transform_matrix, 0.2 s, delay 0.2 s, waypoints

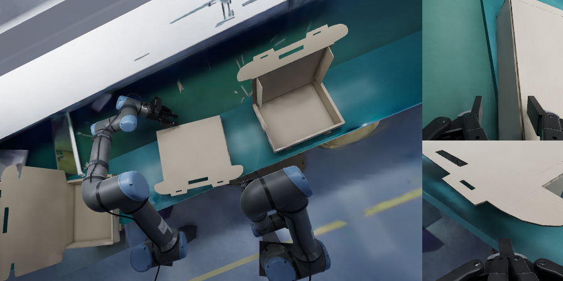R 368 -125 41, 39 79 -47, 90 -44 0, 0. L 695 236 86, -8 -71 -70, -91 -23 34, 51. Camera 306 -204 1323, 21 18 -96, 5 -98 -18
right matrix: 0.206 0.900 0.385 0.368 0.425 -0.437 0.793 -0.125 0.881 0.000 -0.472 0.041; gripper: 0.000
left matrix: 0.408 -0.909 -0.082 0.695 -0.664 -0.234 -0.710 0.236 0.627 0.344 -0.699 0.086; gripper: 0.051

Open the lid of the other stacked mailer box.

right matrix: 0.206 0.898 0.388 0.367 0.436 -0.440 0.785 -0.125 0.876 0.007 -0.482 0.041
left matrix: 0.410 -0.908 -0.085 0.695 -0.662 -0.233 -0.712 0.236 0.627 0.348 -0.697 0.081; gripper: 0.050
